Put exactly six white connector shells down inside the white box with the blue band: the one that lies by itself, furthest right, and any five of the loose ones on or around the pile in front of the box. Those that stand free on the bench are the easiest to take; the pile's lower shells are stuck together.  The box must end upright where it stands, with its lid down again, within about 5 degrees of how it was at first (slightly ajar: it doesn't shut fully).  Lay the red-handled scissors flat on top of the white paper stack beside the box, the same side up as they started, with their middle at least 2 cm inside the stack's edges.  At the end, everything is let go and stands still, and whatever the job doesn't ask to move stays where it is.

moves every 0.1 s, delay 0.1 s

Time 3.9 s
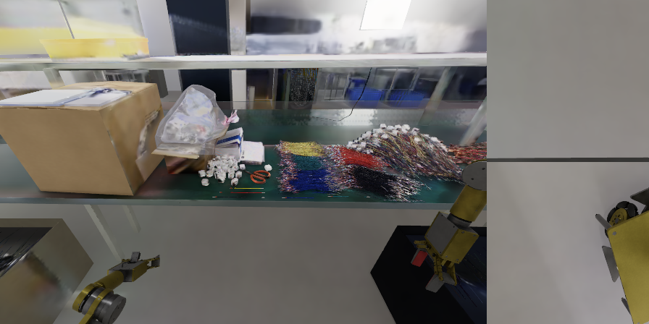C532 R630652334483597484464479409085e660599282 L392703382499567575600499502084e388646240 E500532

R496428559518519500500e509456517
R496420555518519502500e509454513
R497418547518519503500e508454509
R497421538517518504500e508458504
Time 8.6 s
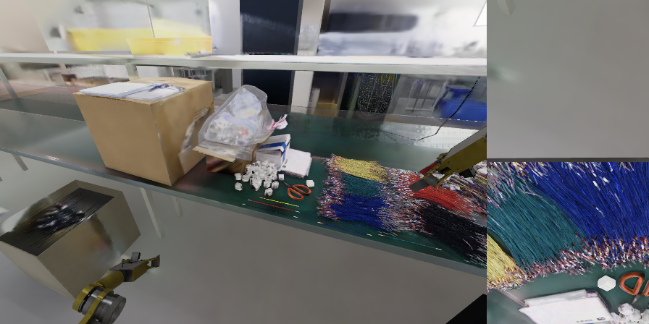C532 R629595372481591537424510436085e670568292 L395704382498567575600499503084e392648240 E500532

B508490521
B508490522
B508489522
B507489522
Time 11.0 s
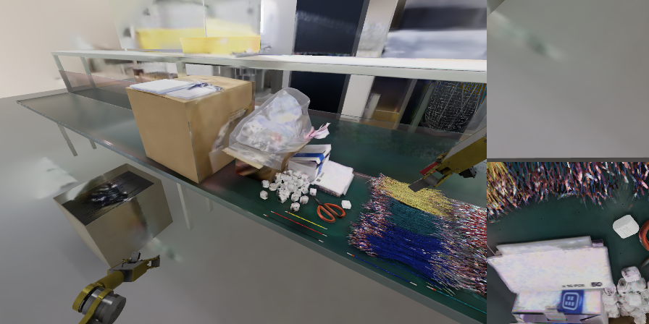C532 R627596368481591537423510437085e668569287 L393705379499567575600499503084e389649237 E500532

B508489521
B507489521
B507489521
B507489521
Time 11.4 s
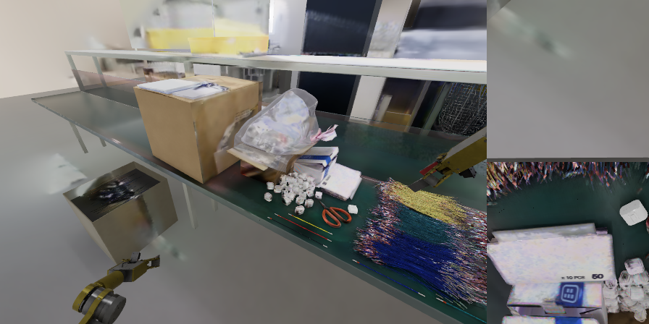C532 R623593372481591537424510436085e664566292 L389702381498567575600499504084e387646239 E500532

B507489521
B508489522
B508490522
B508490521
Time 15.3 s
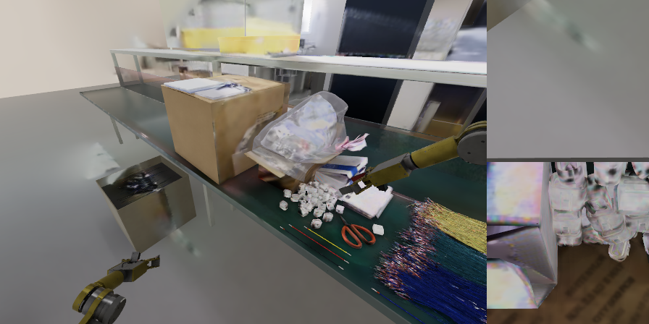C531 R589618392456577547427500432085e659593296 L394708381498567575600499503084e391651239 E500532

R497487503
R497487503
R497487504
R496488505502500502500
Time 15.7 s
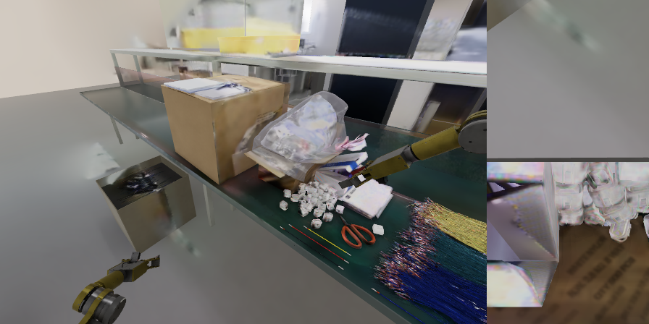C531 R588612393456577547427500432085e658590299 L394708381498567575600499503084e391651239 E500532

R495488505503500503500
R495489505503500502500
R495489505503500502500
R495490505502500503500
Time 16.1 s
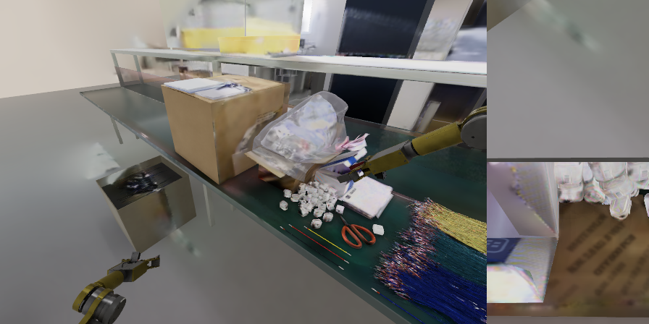C531 R586608395454574550427500432085e657589300 L394708381498567575600499503084e391651239 E500532

R495490506503500503500
R494490507503500502500
R494490507502500502500
R498491501502500502494
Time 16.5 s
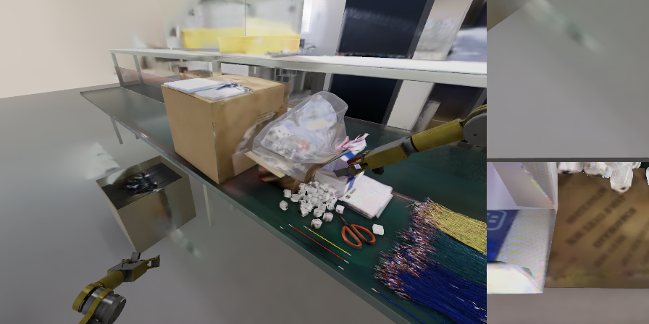C531 R584603398451570553427500432085e657590300 L394708381498567575600499503084e391651239 E500532

R504493495501500501494
R507494493500500500488
R507494494500500500488
R506493494500500500488
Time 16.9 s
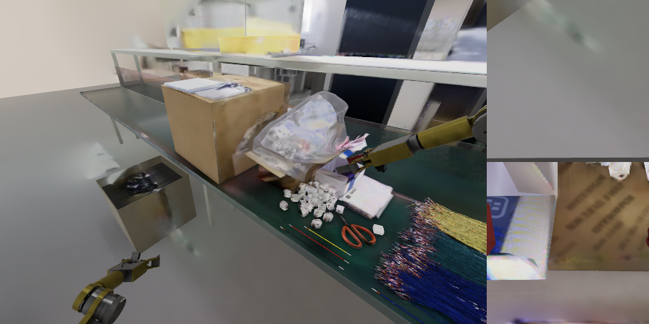C531 R585600396450568554427500432072e658589299 L394708381498567575600499503084e391651239 E500532

R506493494500500500493
R504496497
hold
hold
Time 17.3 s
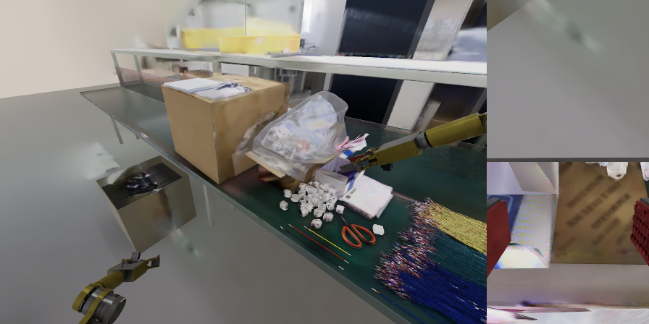C531 R587598394450568553427499432062e659588298 L394708381498567575600499503084e391651239 E500532

hold
R503508489497499496500e505493498
R515527461490496487500e516479491
R534545431482495478500e526465482
R552552414477497475500e529458475
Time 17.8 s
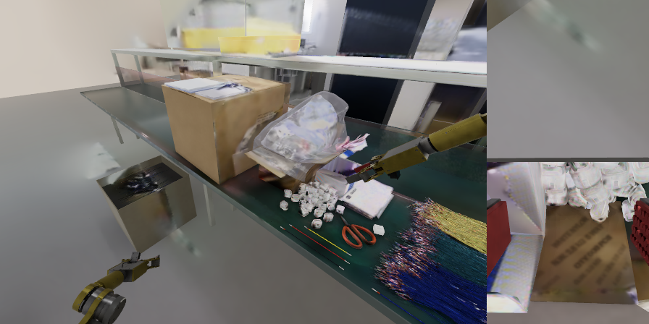C531 R592606382458580543430502429062e663582296 L394708381498567575600499503084e391651239 E500532

R556544415478498477500e525462474
R542526442485500484500e515475481
R518509478494500494500e506490492
R503501497
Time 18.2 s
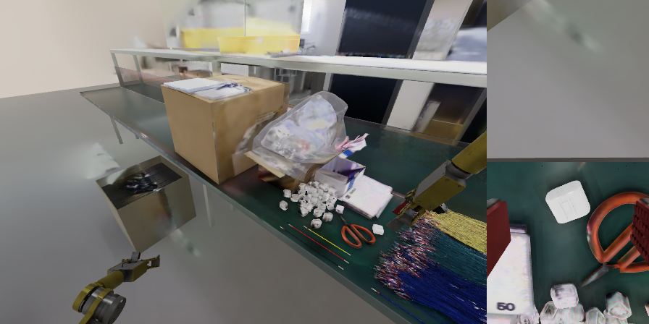C531 R610621353482597519432502427062e672569288 L394708381498567575600499503084e391651239 E500532

hold
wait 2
R499504503498494497494
R497509505496488494494
R494510506495486493488
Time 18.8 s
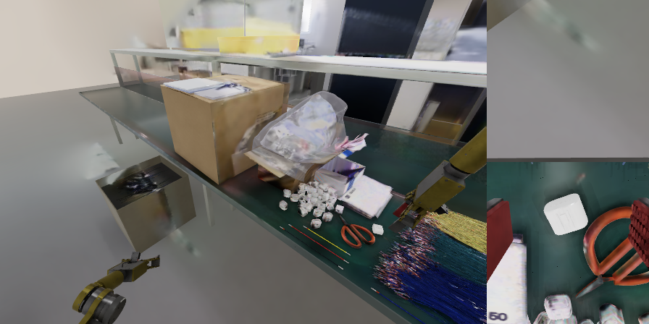C531 R611622353485598515437502422058e670568290 L394708381498567575600499503084e391651239 E500532

R494509507495486493488
R493509507496486494488
R494509507496487494494
R496507505496490495500
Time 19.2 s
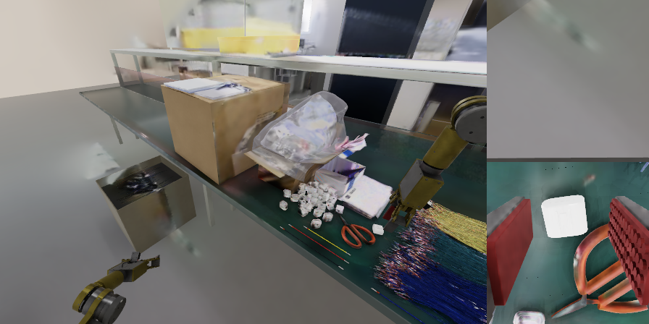C531 R609627356493600506456502410040e662569300 L394708381498567575600499503084e391651239 E500532

R496505504497492497500
R497505503498493497500
R497505503498493496500
R498508502499496498500e490511508
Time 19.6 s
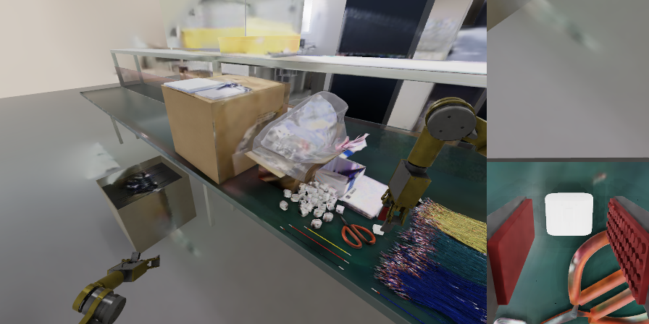C531 R608629357499600501468500405039e656570305 L394708381498567575600499503084e391651239 E500532

R499510501e496515503
R499512500
R500511500
R500509499
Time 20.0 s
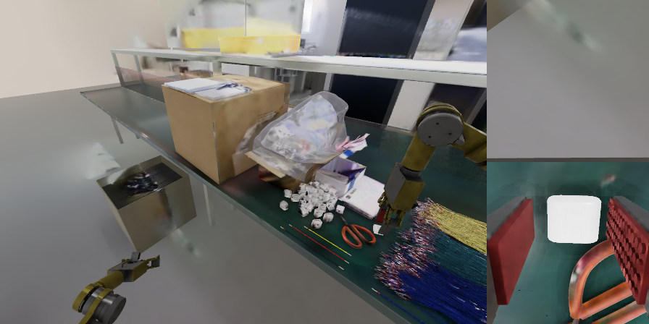C531 R607633358500600500469500405039e654573307 L394708381498567575600499503084e391651239 E500532

R500507499
R500504500500500500494
R500501500500500500494e497505502
R500500500500500500488e497504502
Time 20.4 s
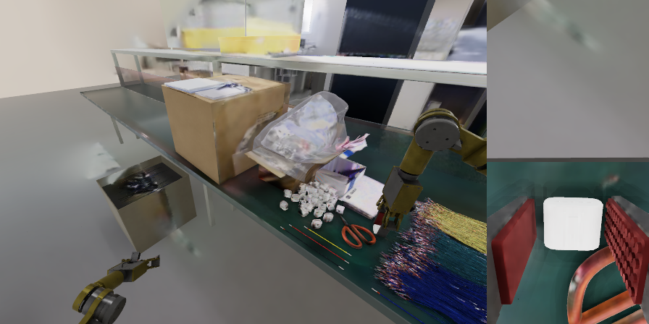C531 R607635358500600500469500405034e654575306 L394708381498567575600499503084e391651239 E500532

R499501500500500500488
R500501500500500500488
R500500500500500500488
R500500500499500500494
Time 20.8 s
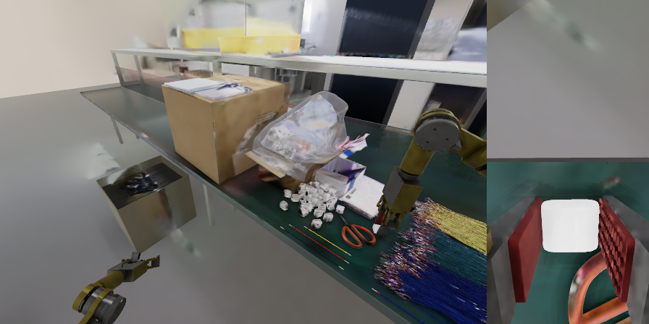C531 R607635358500600500469500405028e654576306 L394708381498567575600499503084e391651239 E500532

R500501500500500500494
R500494500500500500494
R500488500500500500504
R499492501
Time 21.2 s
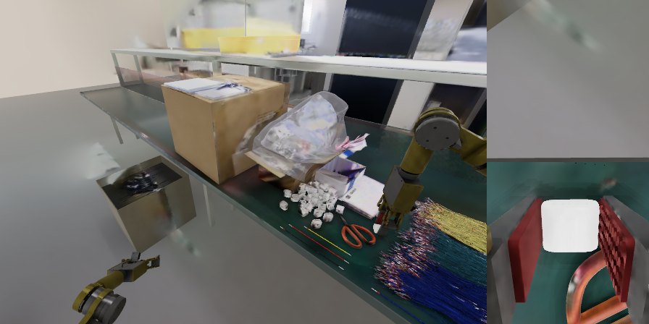C531 R607633358500600500470500405028e654575307 L394708381498567575600499503084e391651239 E500532

R500492500
R500488500500502501500
R500492501
R500492501502504502500
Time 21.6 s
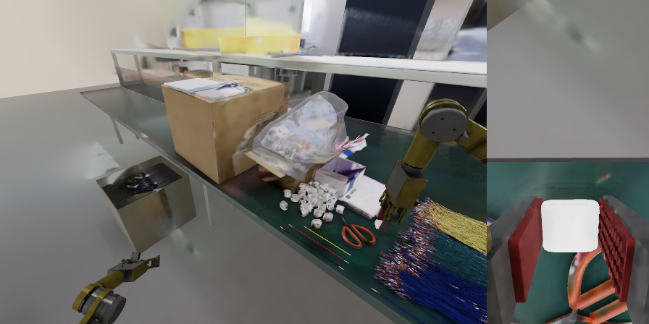C531 R607630358499600501469500405028e654573307 L394708381498567575600499503084e391651239 E500532

R499488500503508504500
R500493500502505503500
R501493500503505503500
R500488500504509504500
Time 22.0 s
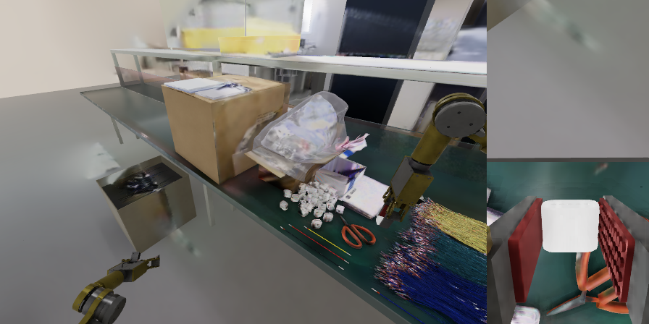C531 R607625358494600505459502409028e657572305 L394708381498567575600499503084e391651239 E500532

R501492500502506502500
R501492500502505503500
R500488501503508505500
R501493501502505502500
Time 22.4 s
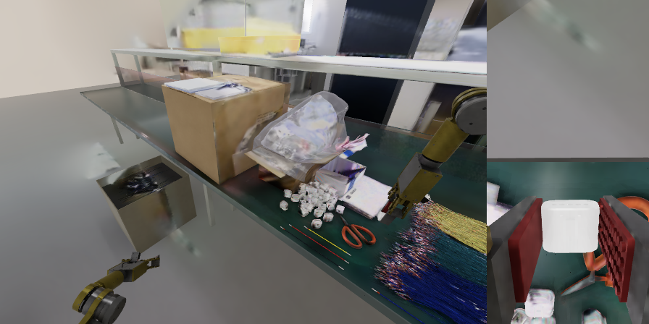C531 R607621358490599510450504413028e660572302 L394708381498567575600499503084e391651239 E500532

R500492500502505502500
R500488500504509505500
R501493500503505503500
hold
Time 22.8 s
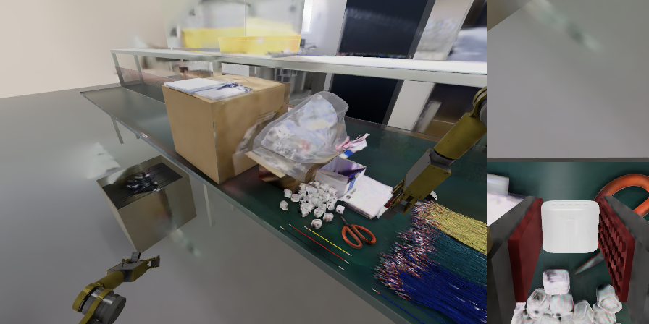C531 R607617358486598515442505419028e662571299 L394708381498567575600499503084e391651239 E500532

hold
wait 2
R495497515502501503500e496504504
R484489552510504511500e488514510
R479480589518508518500e480527515
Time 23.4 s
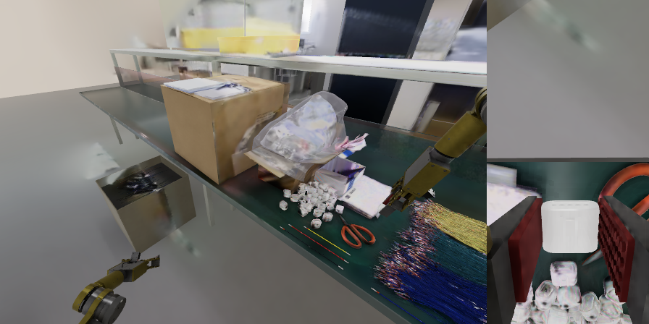C531 R605616365482596520440505420028e661573300 L394708381498567575600499503084e391651239 E500532

R488477606521512521500e472535517
R503485602519513519500e470537515
R514497581514512514500e472531511
R512505547508508508500e482521506
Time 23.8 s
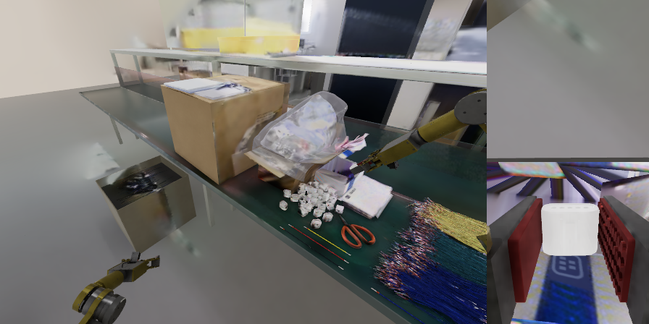C531 R603608407464578550426509434028e651585306 L394708381498567575600499503084e391651239 E500532

R505504516503503503500e493509502
R499502502
R500500500
hold
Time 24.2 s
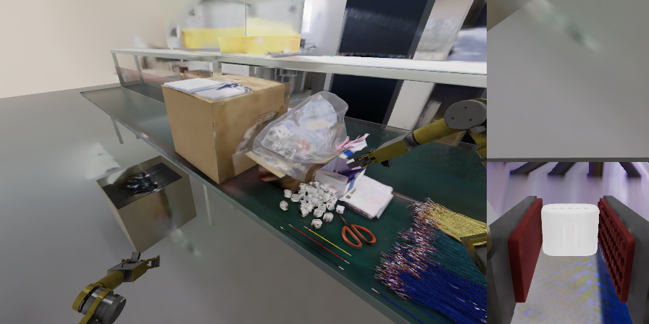C531 R605610415463574556422508438028e647590307 L394708381498567575600499503084e391651239 E500532

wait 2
R499505503499501498507
R500510506499502496500
R499511506499502496500
R500511506499502496500
R500511506499502495500
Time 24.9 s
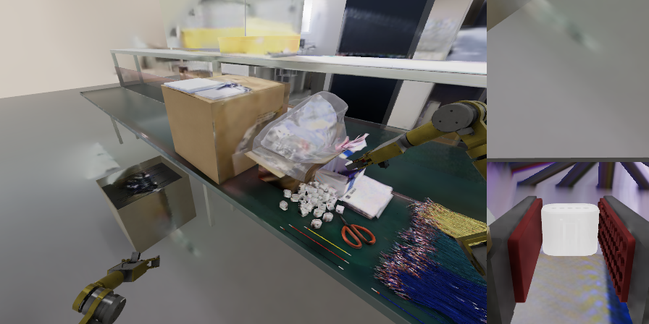C531 R605614417468577556421511439028e645590308 L394708381498567575600499503084e391651239 E500532

R499511506499502495500
R499511506500502496500
R500511506499502496500
R500512506499502495500
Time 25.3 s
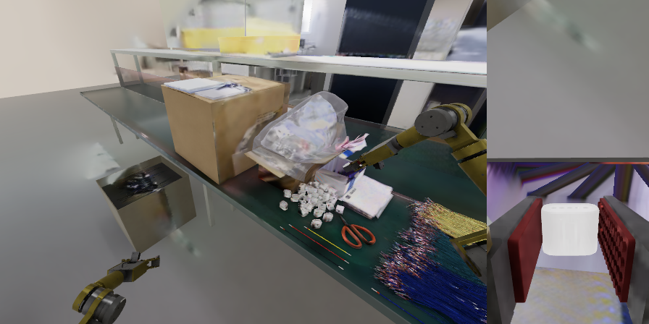C531 R606618420476579556420516442028e643590310 L394708381498567575600499503084e391651239 E500532

R499510507500502495500
R499511506499502496500
R500511506499502496500
R499511506499502495500
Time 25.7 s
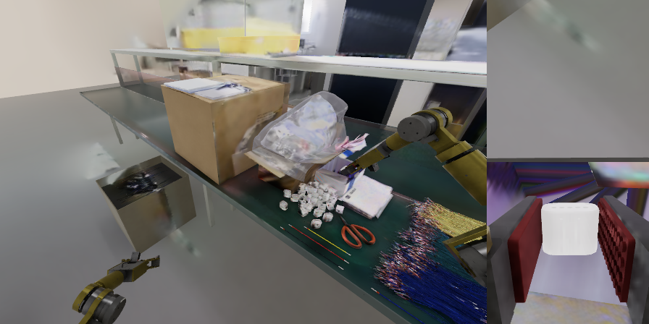C531 R606623423483581556420522444028e639590312 L394708381498567575600499503084e391651239 E500532

R499511506499502495500
R499509505499502496500
R500508504499502497500
R499504503500501499514
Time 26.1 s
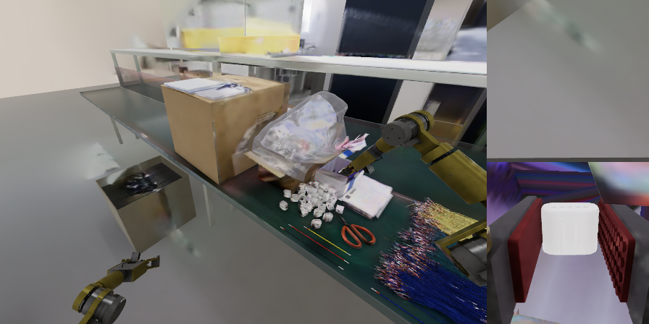C531 R606627425491583555420526447028e636590314 L394708381498567575600499503084e391651239 E500532

R499501501500500500511
R500501500500500500508
hold
hold
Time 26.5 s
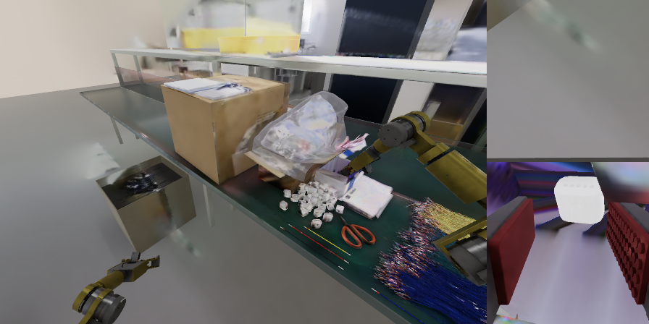C531 R605628426492583555419527447038e635589314 L394708381498567575600499503084e391651239 E500532

hold
R500495497500499502500
R500490494501498504500
R501489493501498505500
R501489493501498505500
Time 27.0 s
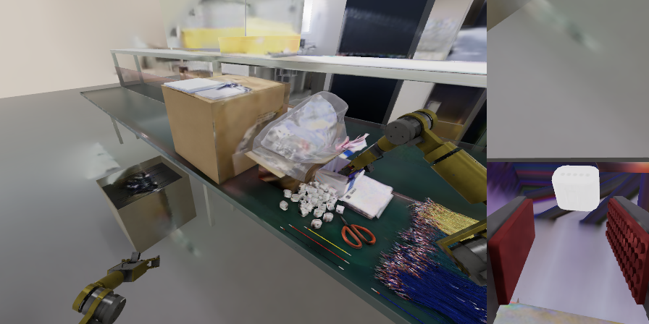C531 R605625425487582555419524446038e637590313 L394708381498567575600499503084e391651239 E500532

R501488493501498505500
R501489493501498505500
R501489494501498505500
R501489493500498505500
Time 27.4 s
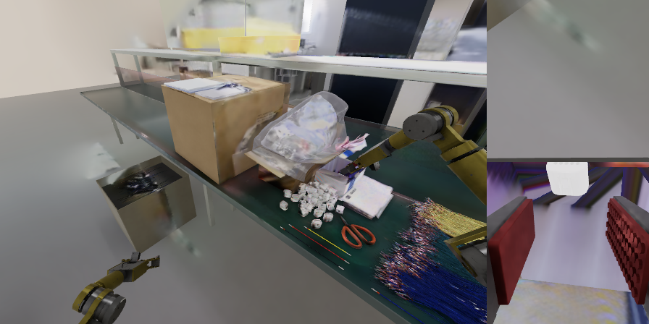C531 R605620422479580556420518443038e641590311 L394708381498567575600499503084e391651239 E500532

R500489493501498505500
R500489494501498505500
R501489493501498505500
R501488493501498505500
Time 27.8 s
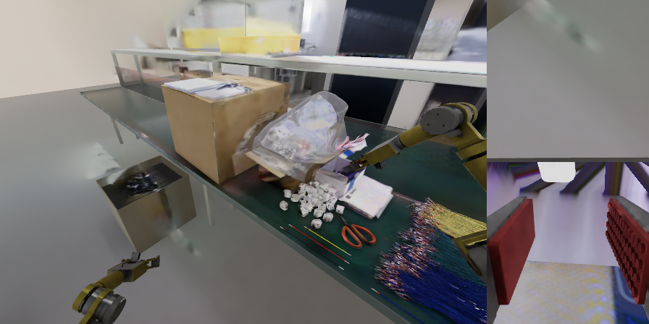C531 R605615419470578556420512441038e644590309 L394708381498567575600499503084e391651239 E500532

R501488494501497505500
R501489494501497505500
R503489494503499506524
R504489494506500506524
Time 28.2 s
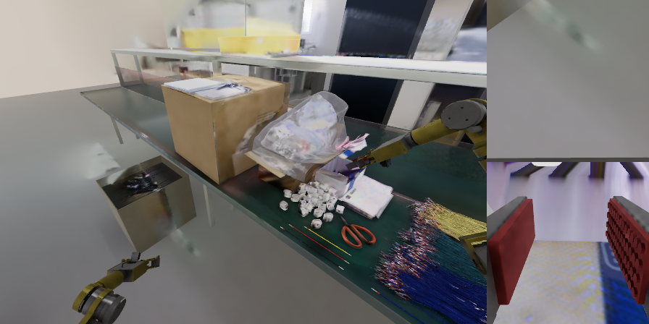C531 R605610416462574556422507438041e647591307 L394708381498567575600499503084e391651239 E500532

R503495496504500503517
R502500499
R500500500
hold
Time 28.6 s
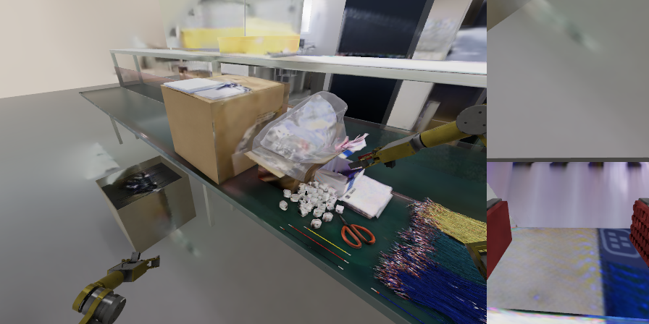C531 R606608414459570559422506438061e649593305 L394708381498567575600499503084e391651239 E500532

hold
R490503492497499499500e499497502
R468509472489495496500e496487508
R452515448482491491500e493476515
R455519430478490485500e492469516
R472520426479493480500e491467516
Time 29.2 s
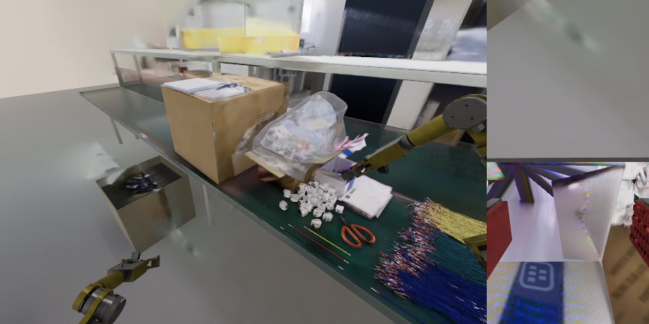C531 R592613397463584539428500431061e647587308 L394708381498567575600499503084e391651239 E500532

R490514438484496480500e491472512
R500507461490497486500e494481508
R502501486497499495500e498493503
hold
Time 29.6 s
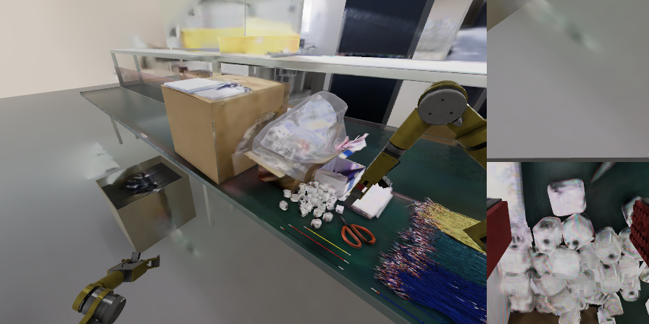C531 R588618375482597519432502427061e644577313 L394708381498567575600499503084e391651239 E500532

hold
hold
hold
R498506502501498501494
R497512504503497502494
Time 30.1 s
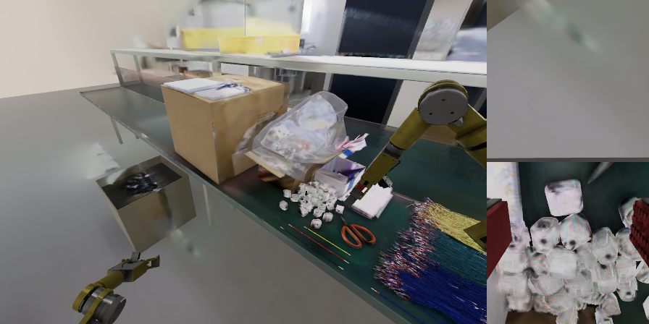C531 R588618375482596519433502426061e644577313 L394708381498567575600499503084e391651239 E500532

R499508502502498501488
R500508501501498500489
R498511504503497501492
R498508502
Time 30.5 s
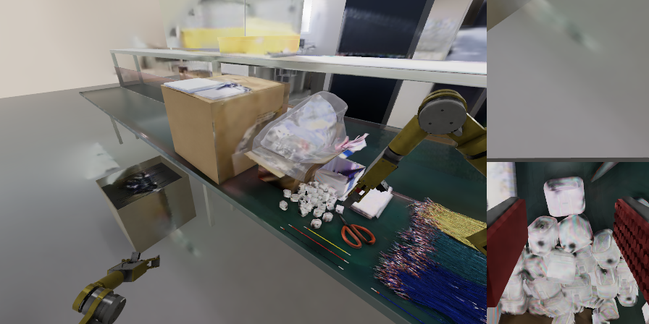C531 R587622376480595522435504424044e646580311 L394708381498567575600499503084e391651239 E500532

R499509501501498501500
R498512504503497502500
R499508502
R499505501501499500500
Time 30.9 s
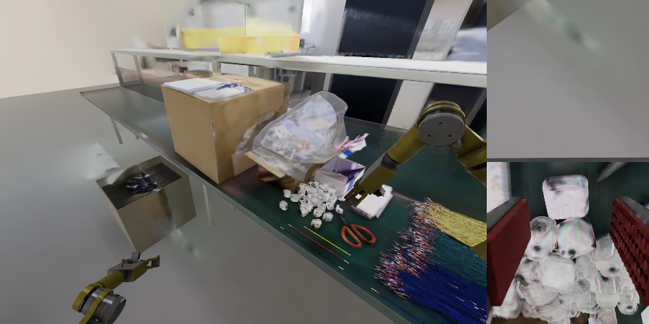C531 R586627377477594524438505422043e648585309 L394708381498567575600499503084e391651239 E500532

R498506502502498501500
R499507502
R500507502501499501500
R498509502
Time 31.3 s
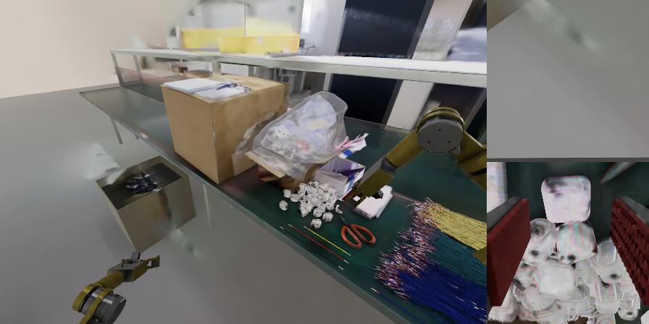C531 R585628378475593526439506421043e649587308 L394708381498567575600499503084e391651239 E500532

R498511502
R497512503
R497511503
R498507501
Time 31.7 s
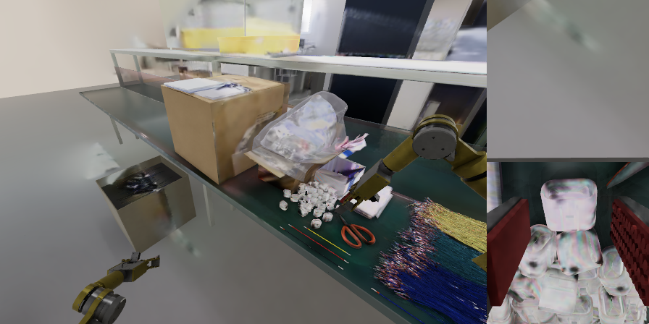C531 R584632380474593527440506421043e649589307 L394708381498567575600499503084e391651239 E500532

R499505501
R499505501
R499503500500500500494
R499501500500500500494
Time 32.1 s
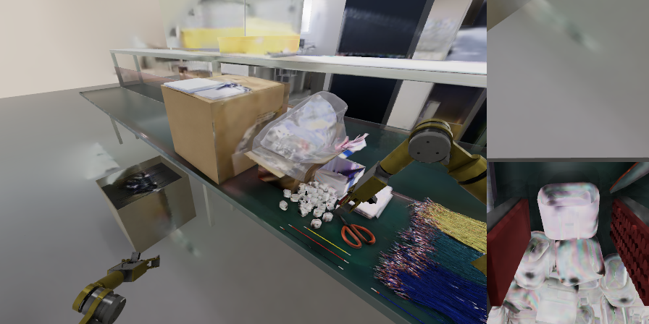C531 R584635380474593526440506421042e648590307 L394708381498567575600499503084e391651239 E500532

R500501500500500500488
R500500500500500500488
R500500500500500500488
R500500500500499500488
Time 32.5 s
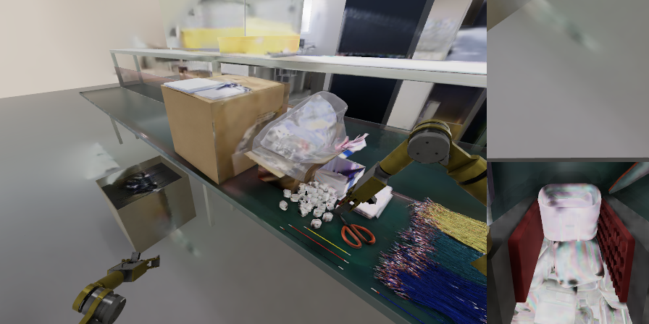C531 R584635380474593526440506420028e648591307 L394708381498567575600499503084e391651239 E500532

R500500500500500500494
R500500500500500500494
R501495499500500500494
R503489497500500500504
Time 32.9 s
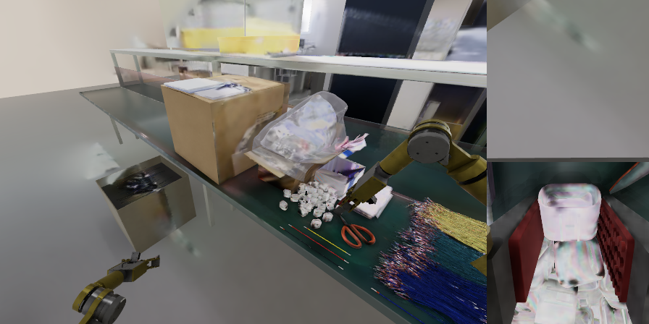C531 R584635380475593526440506420028e648590307 L394708381498567575600499503084e391651239 E500532

R502492498
R502492499501501500500
R502489498501501501500
R501493499
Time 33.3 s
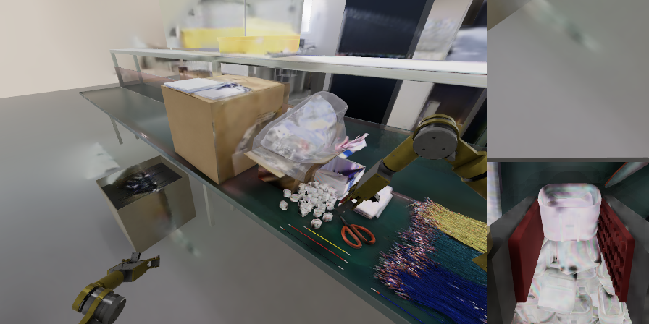C531 R585631379474593527439506421028e649589307 L394708381498567575600499503084e391651239 E500532

R501492500502504503500
R500487500503507505500
R501492499502503503500
hold
